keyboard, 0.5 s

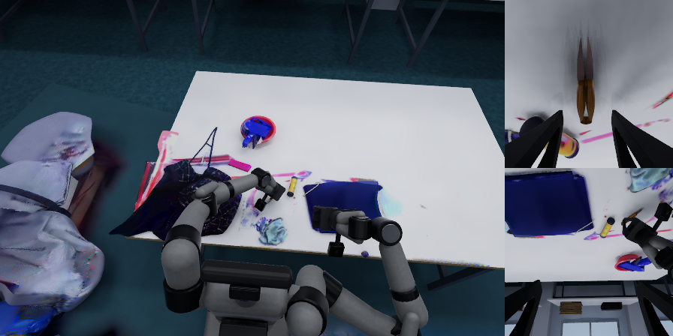R 264 878 391, 1 84 55, -100 -2 6, 89. L 120 1181 642, 24 92 32, -79 -1 62, 45. Camera 1204, 1 84 55, 100 -1 0

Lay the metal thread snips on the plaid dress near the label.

R> x1 L> d1 f10 w1 x1
